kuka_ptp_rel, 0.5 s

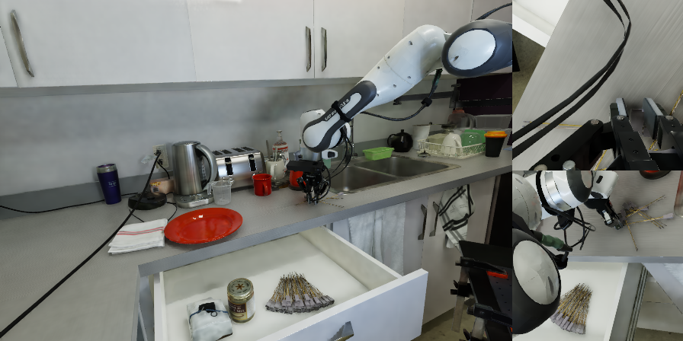R joints -6 34 -10 -96 7 130 77, 659 -175 18, 0 0 -100, 99 -10 0, 23. Camera 368 707 383, 51 -83 -24, -86 -51 -7

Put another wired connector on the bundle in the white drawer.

PTP_REL {A1 0.02, A2 -0.75, A3 -0.09, A4 0.15, A5 0.02, A6 -1.01, A7 0.06}
GRIP(0.0)
